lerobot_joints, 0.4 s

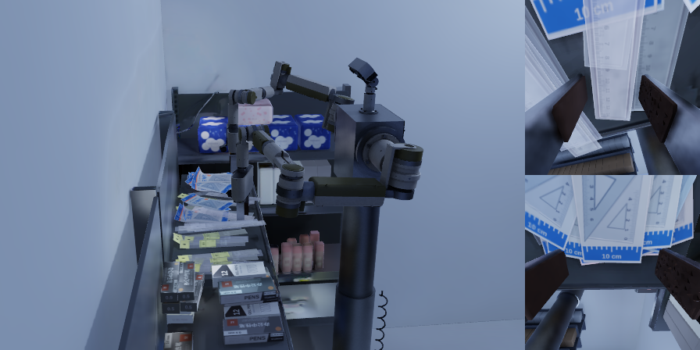R joints 13 48 -102 -80 -97 -119, 466 -305 72, 1 -1 -100, 0 -100 1, 83. L joints -6 82 -86 -96 91 -59, 454 67 17, 1 0 -100, -33 -94 0, 50. Camera 566 1774 793, -10 -93 -34, -99 11 0
{"right_j1.pos": 13.0, "right_j2.pos": 48.1, "right_j3.pos": -102.3, "right_j4.pos": -79.7, "right_j5.pos": -96.6, "right_j6.pos": -119.3, "right_grip.pos": 99, "left_j1.pos": -6.3, "left_j2.pos": 81.8, "left_j3.pos": -86.3, "left_j4.pos": -96.0, "left_j5.pos": 91.1, "left_j6.pos": -59.2, "left_grip.pos": 59}

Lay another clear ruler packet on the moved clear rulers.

{"right_j1.pos": 13.0, "right_j2.pos": 48.1, "right_j3.pos": -102.3, "right_j4.pos": -79.7, "right_j5.pos": -96.6, "right_j6.pos": -119.3, "right_grip.pos": 100, "left_j1.pos": -6.1, "left_j2.pos": 81.8, "left_j3.pos": -86.3, "left_j4.pos": -95.8, "left_j5.pos": 91.0, "left_j6.pos": -59.2, "left_grip.pos": 58}
